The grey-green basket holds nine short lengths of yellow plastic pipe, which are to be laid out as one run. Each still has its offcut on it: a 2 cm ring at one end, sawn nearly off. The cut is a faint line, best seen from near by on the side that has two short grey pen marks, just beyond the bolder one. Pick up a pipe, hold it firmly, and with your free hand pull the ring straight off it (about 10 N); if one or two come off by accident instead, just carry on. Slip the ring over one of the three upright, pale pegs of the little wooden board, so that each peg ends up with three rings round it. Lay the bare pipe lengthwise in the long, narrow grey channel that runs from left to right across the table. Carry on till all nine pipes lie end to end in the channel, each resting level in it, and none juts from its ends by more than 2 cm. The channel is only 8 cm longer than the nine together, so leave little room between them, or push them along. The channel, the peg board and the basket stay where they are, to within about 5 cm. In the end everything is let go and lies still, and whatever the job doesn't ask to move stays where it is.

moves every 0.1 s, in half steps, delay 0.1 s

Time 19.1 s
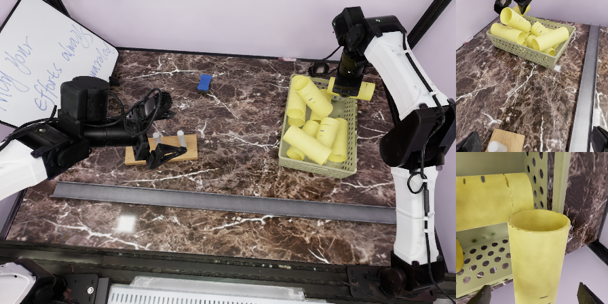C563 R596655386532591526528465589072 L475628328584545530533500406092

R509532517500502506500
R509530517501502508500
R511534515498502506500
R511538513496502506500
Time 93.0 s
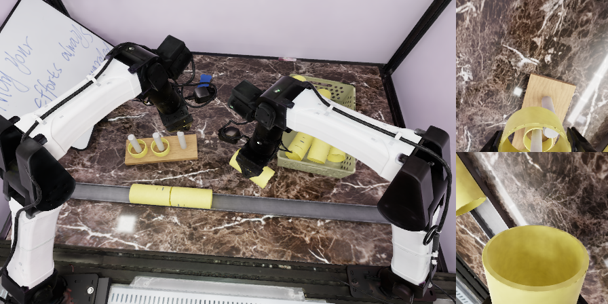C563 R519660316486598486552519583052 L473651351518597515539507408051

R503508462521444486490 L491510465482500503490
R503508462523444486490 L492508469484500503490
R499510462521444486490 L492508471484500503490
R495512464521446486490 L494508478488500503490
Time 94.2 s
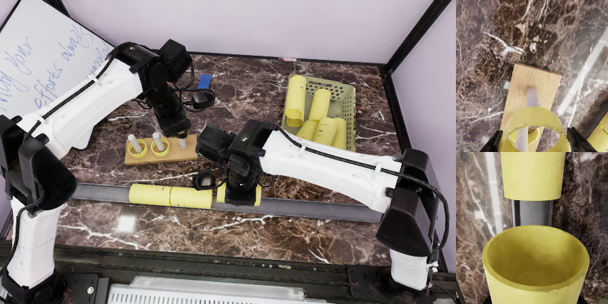C563 R511664303496600498506502600052 L472652347517598507540500408051

R504526496503498490490
R500528494501498490490
R500528494501498490490
R504524498501500490490
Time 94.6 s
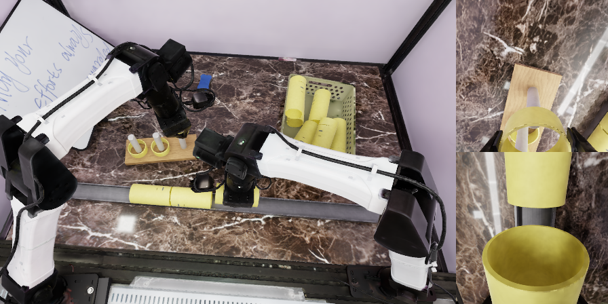C563 R510666302497600498505502600052 L472652347517598507540500408051

R506516502503500492490
R506510504504500494490
R506510504504500494490
R508510503503500492490
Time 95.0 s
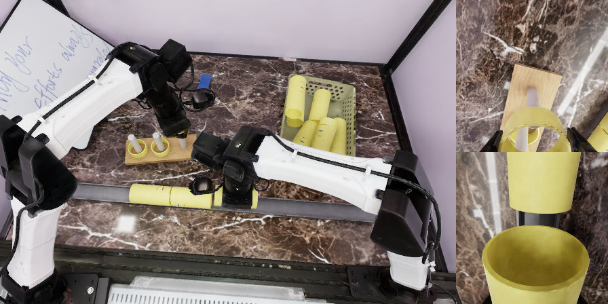C563 R510667302497600498505502600052 L472652347517598507540500408051

R508510501503500492490
R506508500502500494490
R504504500
hold
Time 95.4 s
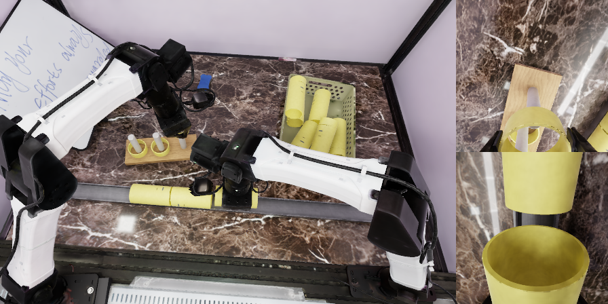C563 R510669302500600499504501600052 L472652347517598507540500408051

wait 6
R500504500 L498506500
R498508500 L498510498502500498490
R494522500500502502490 L498526498
R490536501 L495540492
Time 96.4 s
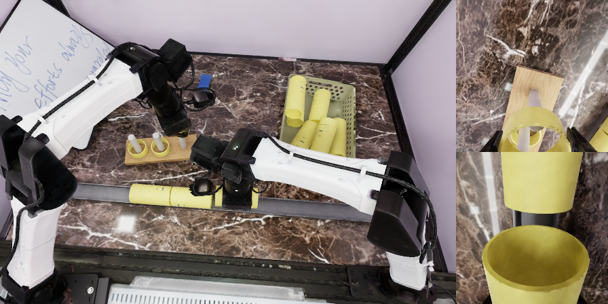C563 R510669302500600499504501600052 L472654348517598508540501408051

R484546501500504502490 L495550492
R480552499 L498550496
R470544498502502500490 L500552498506500494490
R458532497506500500490 L502554500506500494490
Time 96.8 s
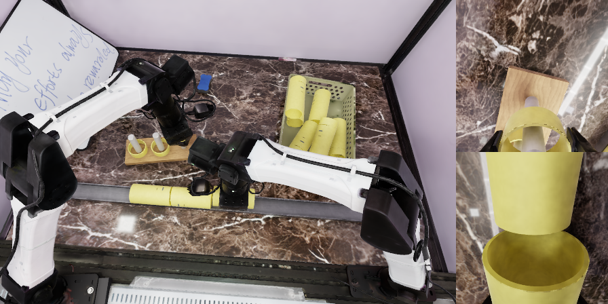C563 R508674303500600499506501600052 L471666346515599505540499408051

R436514503516500501490 L502544502508500493490
R420500508522500502490 L504534506508500493490
R419496510528500502490 L504524506508500493490
R423498510530502498490 L500518502504500496490
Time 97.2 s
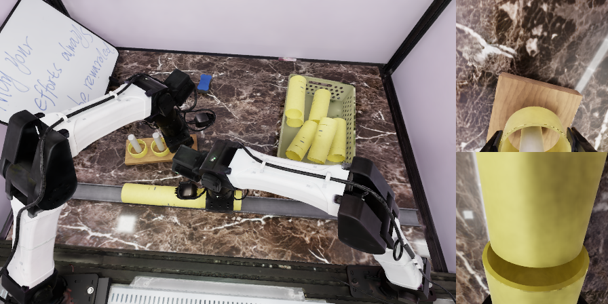C563 R496676304498600508505492600052 L472673347517598508540500408051

R435502511530502496490 L498512498
R439502513528504494490 L496510494
R459504511524504494490 L493510490
R473504512520504495490 L491510487
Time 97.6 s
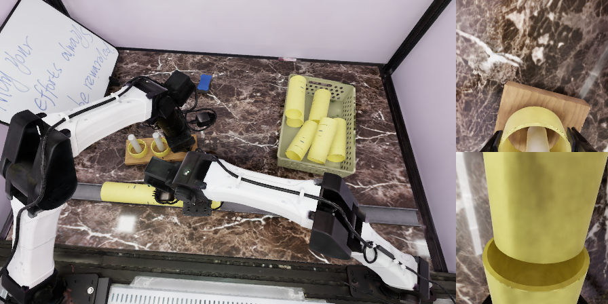C563 R484676305498598520505480598052 L473674348519598510540502408051

R495506508514502493490 L491510487
R503502508510502495490 L491510487
R504502506508502495490 L491504489496500500522
R504500504506502498490 L495498492498500498522
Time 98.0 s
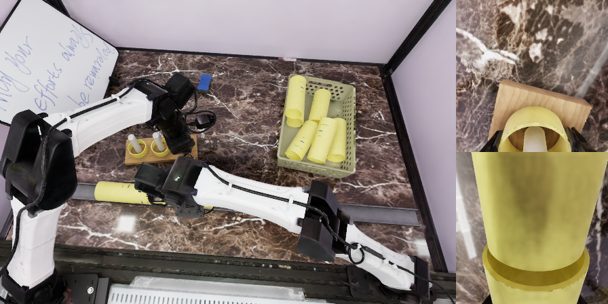C563 R483677305500597524505476597052 L472676347518598509540501408051

R502502502 L496498494500500498521
L498494498
L496494498
L496494498
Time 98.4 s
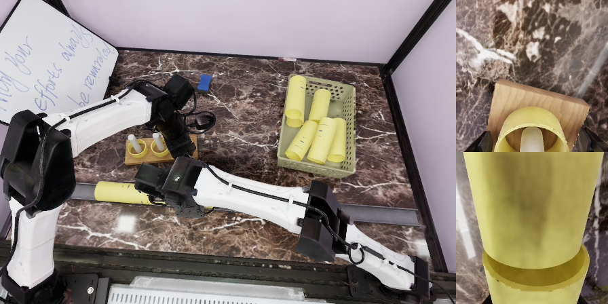C563 R484677306501597525506475597052 L472676347519598509540500408072

L496494498
L496492498
L498490498
R500504502500500500514 L498484498
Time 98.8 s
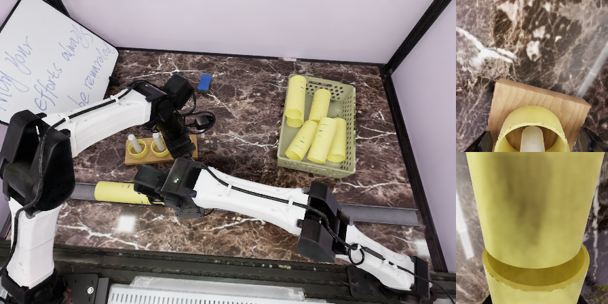C563 R483676305502596527506473596052 L471676346519598508540500408072

R500504502500500500514 L500476500
R500492498500500500513 L502466502
R500482494 L506458504
R499454486500502506500 L509450509
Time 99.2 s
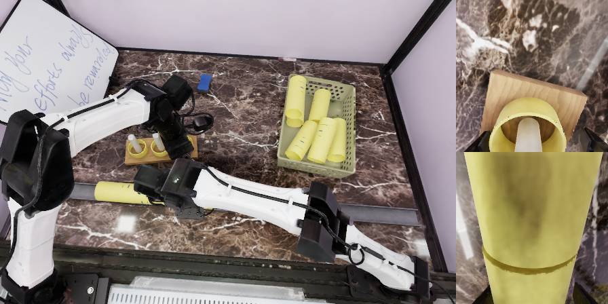C563 R484676306502596527506473596064 L470676344517598505540498408072

R497426480501506510500 L513442515508500495500
R505402480501514516500 L515438517508500495500
R511374483502522522500 L513440515508500495500
R511382491502520522500 L513450513508502495500
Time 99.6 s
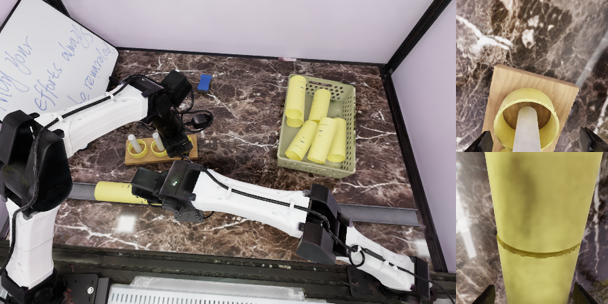C563 R484672303501596527510473596064 L470671345517598506540498408072

R529386510500528524500 L511452511506502498500
R548406523498536522500 L511450513506502498500
R569430539493544521500 L513446515508500495500
R570436555494548525500 L511452513508500495500
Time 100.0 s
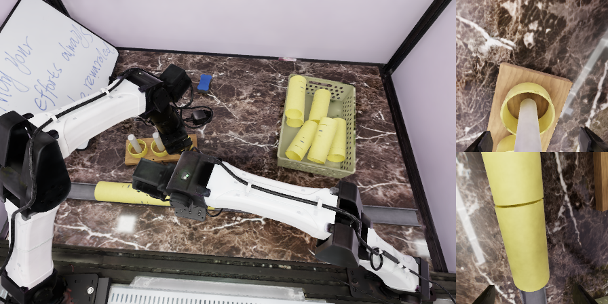C563 R489660303498596528524473593064 L470666345517598506540499408072

R552442554494540527500 L509460509506500498500
R548444553494540529500 L511456511506500498500
R546446547494538529500 L513450513508502495500
R541454533492532525500 L513454513508502495500
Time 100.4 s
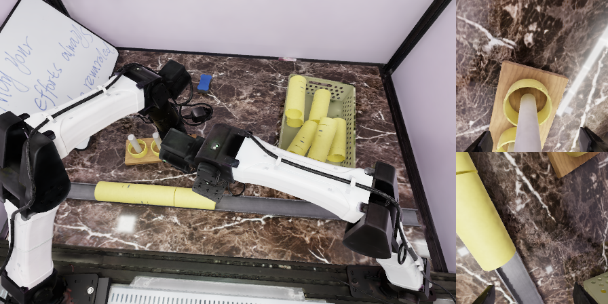C563 R500656313498596527546476586064 L470663345517598506540498408072

R543450537492534527500 L511458509506502498500
R549446545492536527500 L511456509506500498500
R547452539494532525500 L511456511508500495500
R553450542494536525500 L511458511508500495500
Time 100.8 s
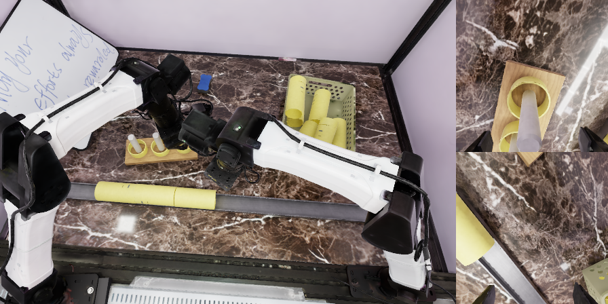C563 R508653319497597526561482577064 L470660345517598506540498408072

R553450542494536525500 L511458509508502495500
R545454535494532523500 L511456511508502495500
R547454537494532525500 L513448509509502489500
R555454542494536525500 L514446503511502485500
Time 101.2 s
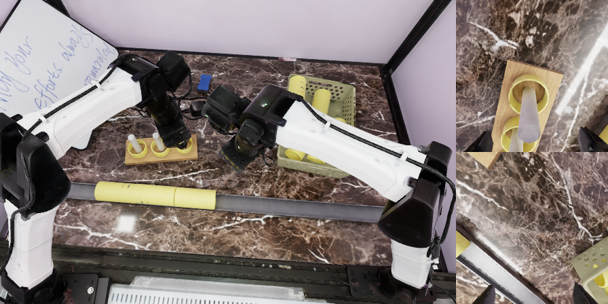C563 R516649326495597525574487566064 L470658345517598506540498408072

R551458532494532523500 L514448501511502483500
R553452538494534525500 L518446493514504475500
R555452538494536525500 L523450488516504467500
R548456531494530523500 L525460490516504469500
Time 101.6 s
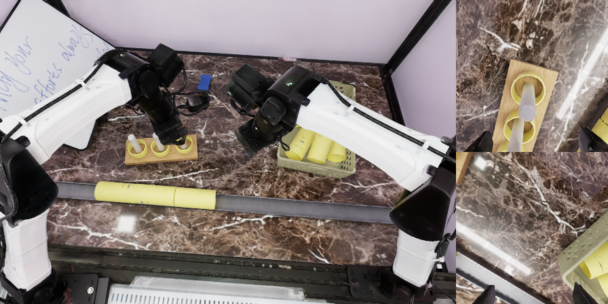C563 R524646334493597524586493551064 L469652343523597509540499408072

R555456534494532523506 L534452494519506460500
R559454536494534523506 L540446495523506454500
R550454528494530523505 L538454495519506457500
R555448534494534523500 L540444497523506454500
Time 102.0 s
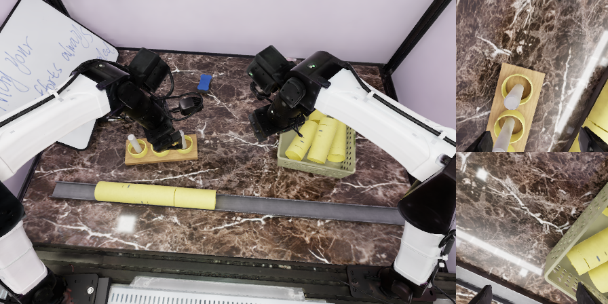C563 R534645341492597523593499536070 L469648338537592513539498408072

R555442538496536524500 L544438499524508450500
R545440533498530524500 L540448497521506456500
R549442537498532524506 L540442495521506452507
R555446538496534524506 L542436497522506448507
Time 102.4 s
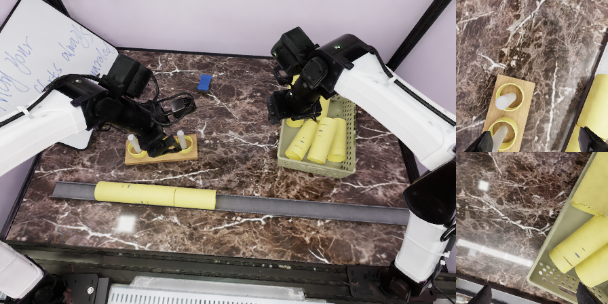C563 R543641347490597523598505519072 L470643335552583519537499407074

R544450531498530522500 L540446497521506454505
R549454537496532522500 L540440495521506452507
R545464533493530521500 L542436497523506452507
R543466535491530521500 L538442495521506454500
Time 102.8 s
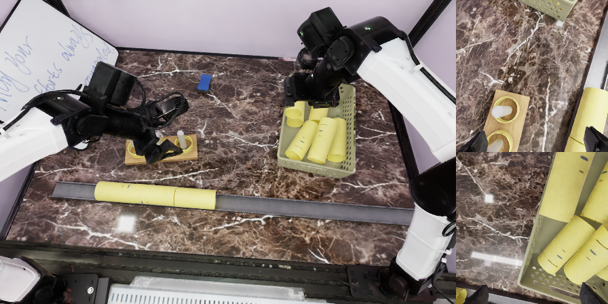C563 R551635354487596525599513502076 L471639331565572524536499407085

R526480520493520517500 L534448503517506463500
R523486514491516515507 L535448507516506467505
R519488509491514513507 L531454506514504469505
R517484513493514513500 L526460500512504471500
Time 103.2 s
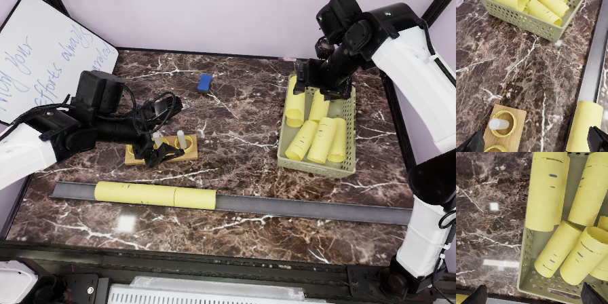C563 R556633358486596525598517490082 L473635329574562527535499406089

R515484513495512512500 L524458498512504473500
R517486509495512512500 L524456504512504475500
R513486507497508512500 L523460506510504477500
R508486505497508512500 L522466504511504479500
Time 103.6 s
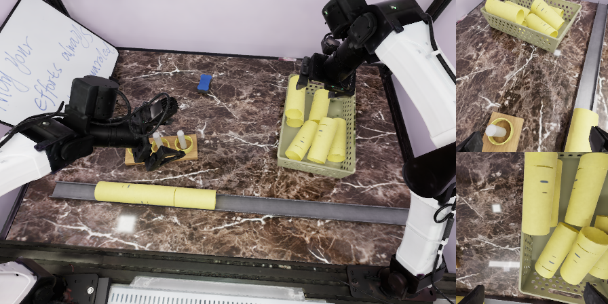C563 R559632360486596524597518484082 L474633328578555528535499406089

R509486507497506512500 L520470503509504481500
R509486511497508512500 L520468503509506481500
R509486509497506510500 L520466503509506481500
R506488504497504510500 L520470505509506483500
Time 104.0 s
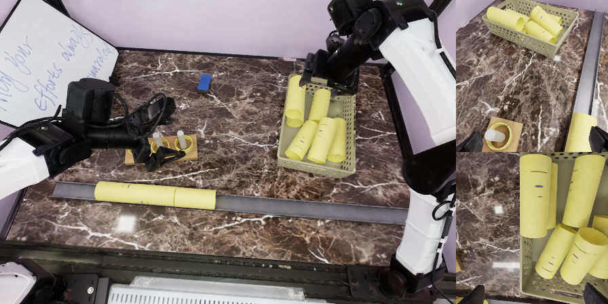C563 R561632362485596525596520480082 L474631327581552529534499406089

R502490498497502508500 L518474505507504487500
R498490496499500508500 L517476507507504489500
R498490498499500508500 L517478507507504489500
R498488500501500508500 L516478505507504489500
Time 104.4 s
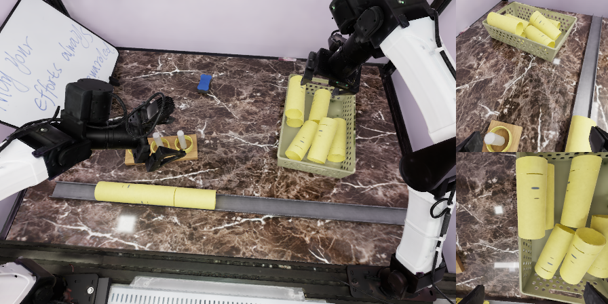C563 R561632362485596524596520479082 L475631327582550529534499406089

R498488500501500508500 L514480505505502492500
R498490500501500508500 L510488503504502494500
R498490500500500506500 L506494502
R498492500
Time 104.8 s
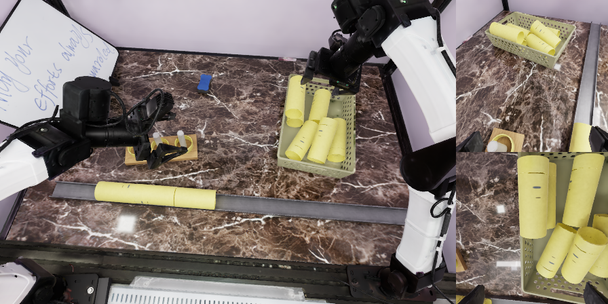C563 R561631362483596523595522479082 L476628328584545530533500406089

R498492500
L500506500
L500506500
L500506500
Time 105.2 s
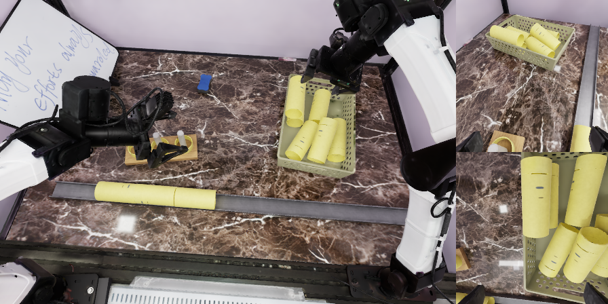C563 R561630362482595523595524479082 L476628328584545530533500406089

L500506500
L500506500
L498506502
L498506502
L498506500
R505512508502500504500 L500504500
R507524516503500508500 L500504500
R508548529503500514500 L500504500
R507558542509500517500 L500504500
R501536540513498517500 L498504500
R487534543517496517500
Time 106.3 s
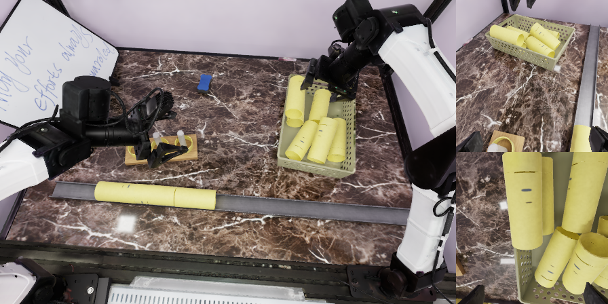C563 R564644365479596519593526474082 L476628328584545530533500406089

R477532546519494517500
R475546542517494515500
R473558538513496511500
R473558538513496507500
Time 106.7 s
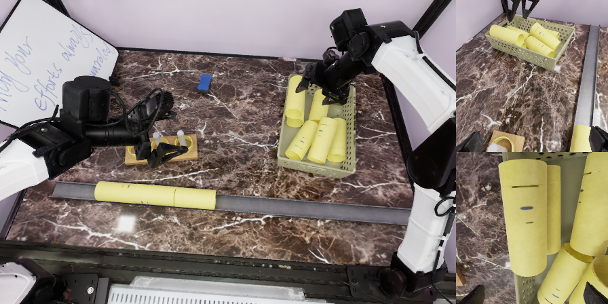C563 R562650370473594523592532477082 L476628328584545530533500406089

R472558534510496505500
R474564528504496504500
R477566520
R479558514
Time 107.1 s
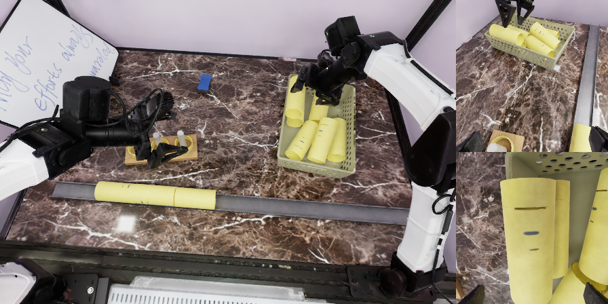C563 R560656375472592527591534478082 L476628328584545529533500406089

R478546508
R480540503
R478538504
R478540500
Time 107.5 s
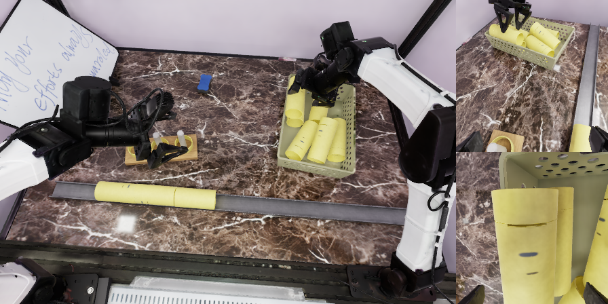C563 R560660377472592528591535478082 L476628328584545529533500406089

R478542498
R478542498
R478540496
R480534495
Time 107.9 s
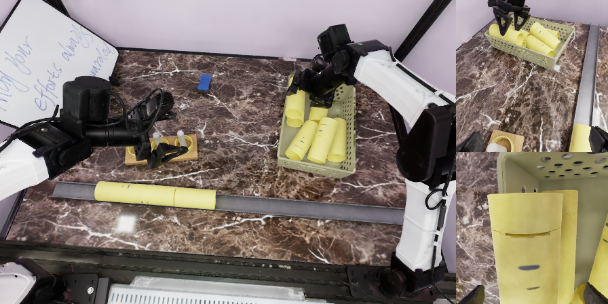C563 R559662377472592528591535479082 L476628328584545529533500406089

R481530493
R483526491
R485524493
R485524491
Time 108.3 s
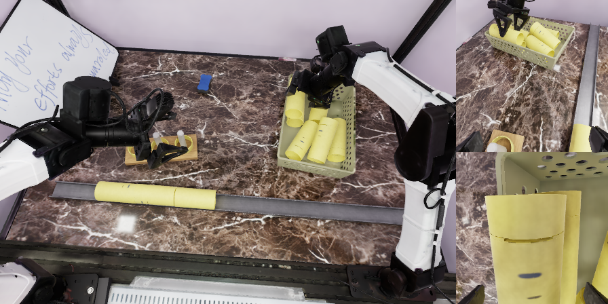C563 R558663378471592528591535479082 L476628328584545529533500406089

R487522493
R489516493
R496508498
hold
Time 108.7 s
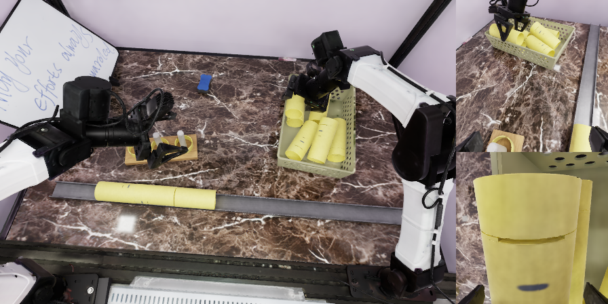C563 R556666376471592526591535479082 L476628328584545530533500406089

hold
R502496502
hold
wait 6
R502498500500502500460
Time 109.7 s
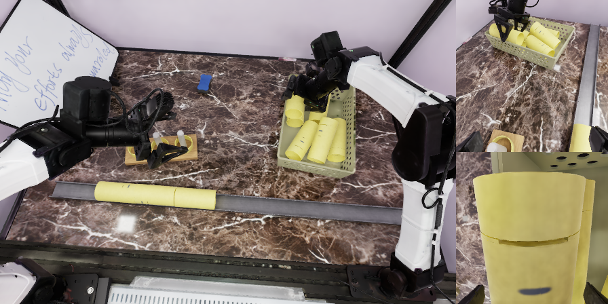C563 R556666377471592526591535479075 L476628328584545530533500406089

R502498500500502500460
R502498500500502500460
R504498500500500500460
R502498500502500498460
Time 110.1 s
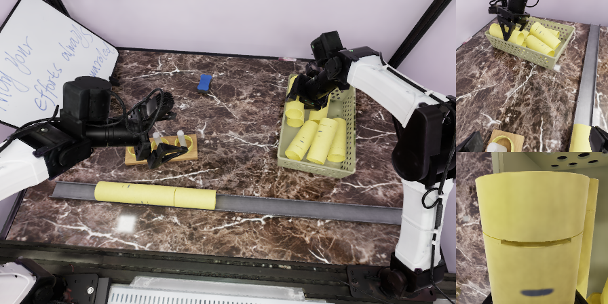C563 R556666377470592526591535479052 L476628328584545530533500406089

R502498500502500498460
R500490498
R502482500
R500462498502498500490
R498442494
R487426487508488499490
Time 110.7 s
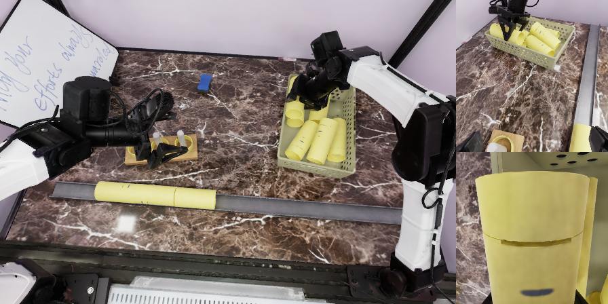C563 R556666376471592525591535478052 L476628328584545530533500406089

R475414484516480503490
R460414471524466504490
R445408462532456506490
R434416451535446507490
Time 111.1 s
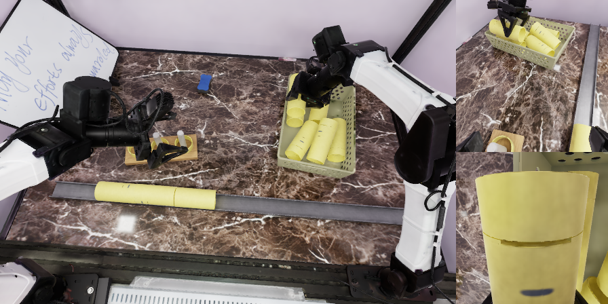C563 R554659372469592525593535488052 L476628328584545530533500406089

R429430455539444509490
R429448459539442511490
R431460463541442511490
R429462465543440511490
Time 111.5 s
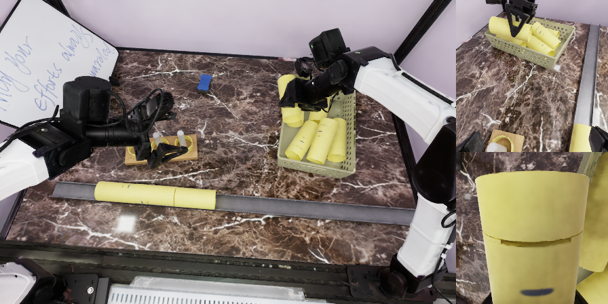C563 R546655363461588526592537515052 L476628328584545530533500406089

R427460467545440513490
R423456466545440515490
R423456466545440515490
R423456464545440517490
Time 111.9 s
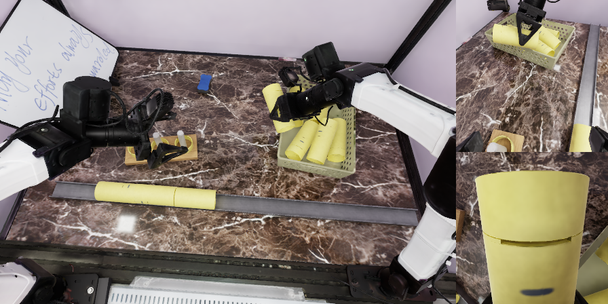C563 R538656356452584526584535542052 L476628328584545530533500406089

R423458462545440517490
R425458459543440517490
R425458459543440517490
R425462459543440517490 L504502504496502500500
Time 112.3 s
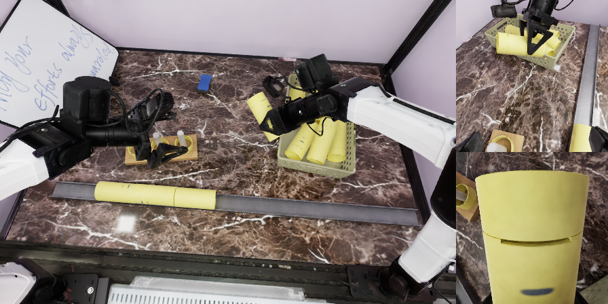C563 R530656349443579523569531566052 L476628328584545530533500406089

R425468455543440517490 L509506507494504500500
R424476453543438517490 L519512517486510501500
R424480453543438517490 L528514524482514499500
R429480455541442517490 L538504527478520496500
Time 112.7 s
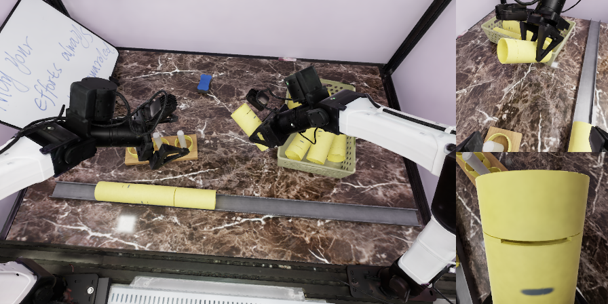C563 R521658342436575517548523585052 L478633330583549525532495405089

R435482461539446517490 L536500521477522494500
R443484466533454518490 L533496514477520494500
R450486472529460516490 L526494504481520493500
R456488475525466514490 L522490498483518493500
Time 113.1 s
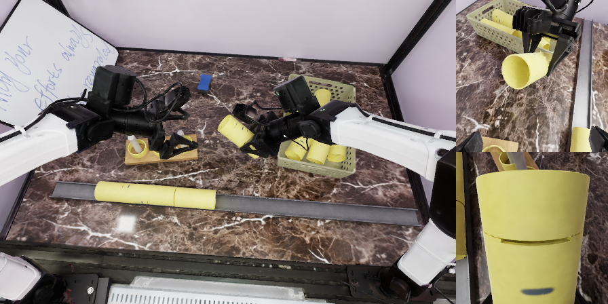C563 R514658337430571512529513595052 L482637335584552514526484405089

R460492477521470512490 L518488497487516493500
R464496479517472511490 L516486499489514493500
R468500478515476509490 L516486499492512495500
R468502478513476509490 L514486501492512495500
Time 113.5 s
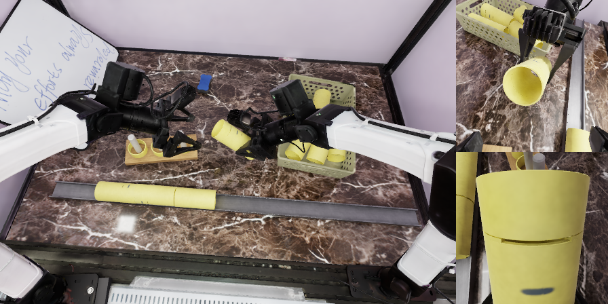C563 R511658335428568510519506598052 L484638335585552507522478405089

R468506478511478509490 L514486499492512495500
R470506478509478509490 L514486497491510493500
R477504484507482508490 L512484495493508492500
R481502485505486508490 L508482495495508492500
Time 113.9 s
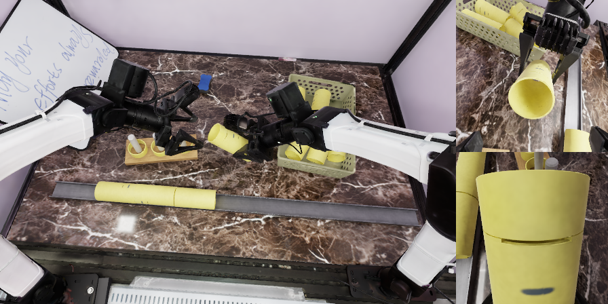C563 R509659334427567508513503599052 L485639335585552504520475405089

R483500487505490508490 L508478497498506494500
R483498489503490508490 L508478497498506494500
R483498489503490508490 L508478499500506494500
R483496489503490508490 L506482500500506494500
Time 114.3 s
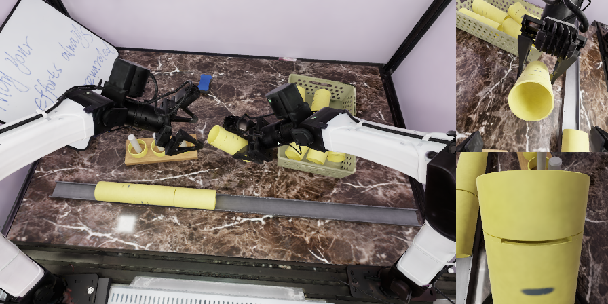C563 R509659334426567507512502599052 L486638335586551502518474405089

R485498491502492506490 L504490498500504496500
R489500493502494504490
R496500496
hold
